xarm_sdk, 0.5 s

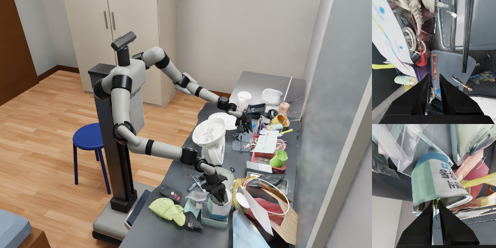R 600 -338 134, 47 -18 -87, 60 78 16, 11. L 608 313 58, 51 14 -85, -86 1 -51, 22. Camera 768 -1210 1123, -29 77 -56, 94 35 0
right.set_servo_cartesian([599.7, -337.9, 134.5, 169.4, 28.3, 137.3])
right.set_gripper_position(108)
left.set_servo_cartesian([607.8, 313.5, 58.0, -148.9, 6.9, -86.4])
left.set_gripper_position(209)

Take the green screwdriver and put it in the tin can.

right.set_servo_cartesian([599.9, -337.3, 134.4, 168.7, 28.4, 137.0])
right.set_gripper_position(203)
left.set_servo_cartesian([607.8, 313.4, 57.9, -148.9, 6.9, -86.4])
left.set_gripper_position(201)
